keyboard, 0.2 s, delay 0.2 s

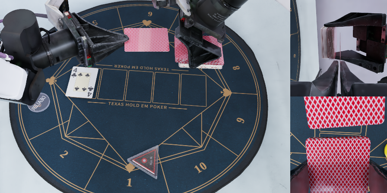R 92 589 513, -56 83 0, 2 2 100, 63. L -51 566 522, 86 4 51, 5 -100 0, 0. Camera 731, 0 83 56, 100 0 0

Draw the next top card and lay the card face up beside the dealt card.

R> d1 f1 x7 L> a14 f9 s6 k2 q6 j3 x1
